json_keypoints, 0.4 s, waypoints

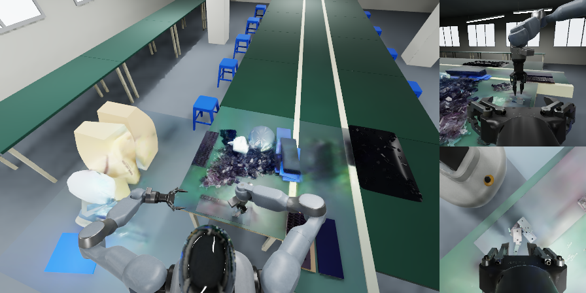R 422 -148 38, 0 0 -100, 85 53 0, 36. L 438 193 183, 0 -99 -17, -100 0 0, 103. Camera -45 -37 1284, 64 2 -77, 1 -100 -2
{"right": {"points": [422.2, -147.2, 157.8, 398.2, -162.4, 37.8, 446.1, -132.7, 37.7]}, "left": {"points": [437.4, 310.8, 204.1, 376.2, 192.5, 183.3, 499.4, 192.8, 183.6]}}

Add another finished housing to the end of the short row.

{"right": {"points": [422.5, -146.2, 154.6, 398.8, -161.0, 34.6, 446.2, -131.8, 34.6]}, "left": {"points": [437.1, 310.9, 204.1, 376.0, 192.5, 183.3, 499.2, 192.9, 183.7]}}
